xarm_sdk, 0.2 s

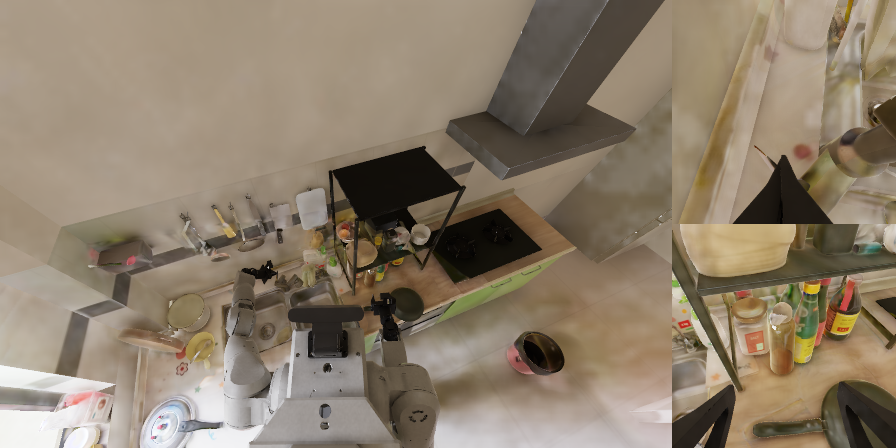R 440 -236 304, 92 4 -38, 5 -100 1, 74. L 691 375 90, 36 -67 -65, -87 -49 2, 0. Camera -57 -39 1540, 62 1 -79, -1 -100 -3
right.set_servo_cartesian([440.3, -236.4, 304.3, 178.0, -67.5, 4.6])
right.set_gripper_position(695)
left.set_servo_cartesian([691.2, 374.9, 90.3, 178.2, -49.1, -59.2])
left.set_gripper_position(0)

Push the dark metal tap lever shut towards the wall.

right.set_servo_cartesian([443.7, -235.2, 287.8, 170.0, -63.3, 18.5])
right.set_gripper_position(371)
left.set_servo_cartesian([688.0, 381.7, 98.4, 179.4, -50.3, -59.0])
